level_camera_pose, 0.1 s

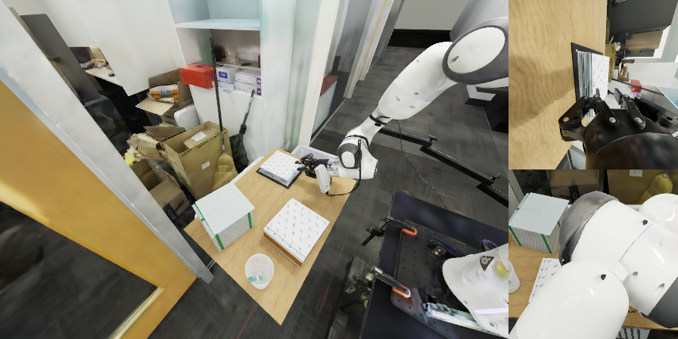R 201 646 671, -72 43 54, -33 -90 27, 40. Camera 753, -4 70 71, 100 5 0
R550661418428543554467410527040

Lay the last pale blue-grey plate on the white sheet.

R543653409424544547472412538040
